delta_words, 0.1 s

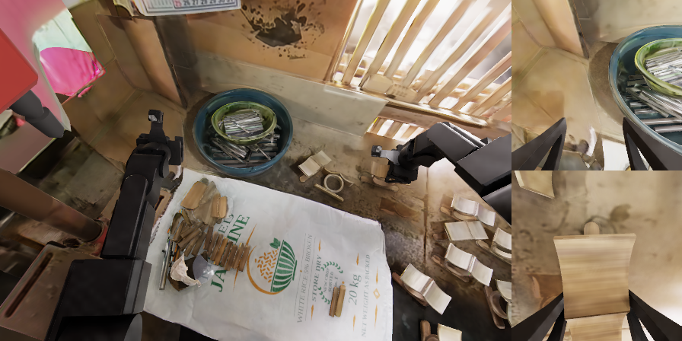R 444 645 364, -2 99 12, 36 -10 93, 54. L -240 511 394, -6 52 85, 99 13 -1, 57. Base. Camera 726, 1 87 50, 100 -1 0

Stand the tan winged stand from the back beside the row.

R left 1 away 1 tipaway 0 close 40 L right 0 tipaway 0 open 1 B500500500
